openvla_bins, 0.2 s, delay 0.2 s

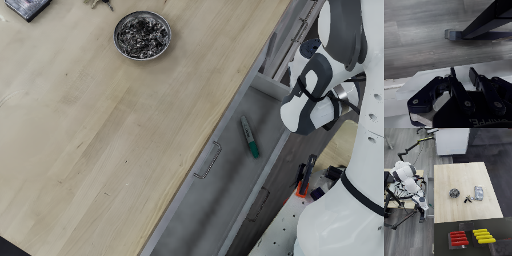R 309 -9 1354, 11 49 87, -62 72 -32, 34. Camera 1057, 0 -37 -93

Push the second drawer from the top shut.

111 116 134 144 118 150 99
